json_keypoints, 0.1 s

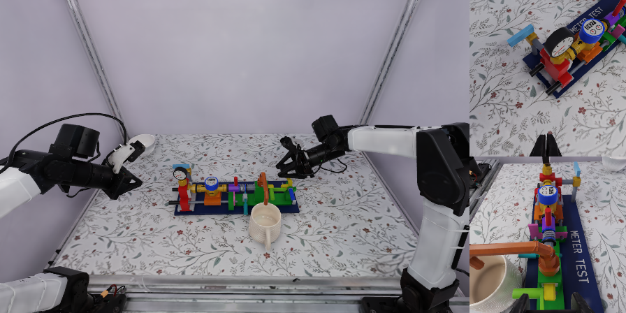R 352 -127 161, -4 88 -48, 100 3 -2, 34. L 255 292 206, 52 -43 -74, -64 -77 0, 0. Camera -173 6 660, 77 2 -64, 1 -100 -2
{"right": {"points": [356.7, -231.9, 217.8, 325.5, -127.3, 161.2, 379.3, -125.7, 160.1]}, "left": {"points": [192.9, 343.6, 294.8, 248.3, 284.4, 205.8, 261.2, 299.7, 205.9]}}

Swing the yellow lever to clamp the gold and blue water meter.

{"right": {"points": [354.4, -223.7, 213.0, 326.0, -119.1, 155.9, 376.4, -117.7, 155.6]}, "left": {"points": [193.0, 343.9, 294.8, 248.5, 284.7, 205.7, 261.4, 300.0, 205.8]}}
